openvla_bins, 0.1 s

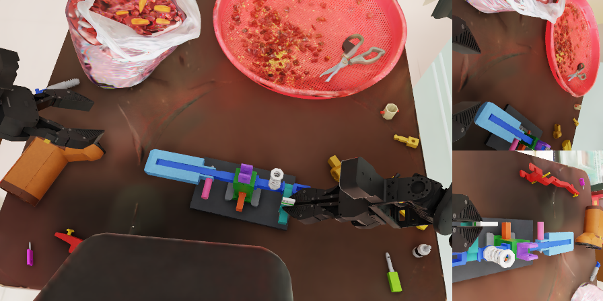R 129 111 738, -68 19 71, 22 -87 44, 5. L -262 -60 748, 67 2 74, 42 81 -41, 68. Camera 819, 0 -45 -89

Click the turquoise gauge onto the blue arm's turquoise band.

129 126 129 128 128 128 0 128 128 128 128 128 128 163
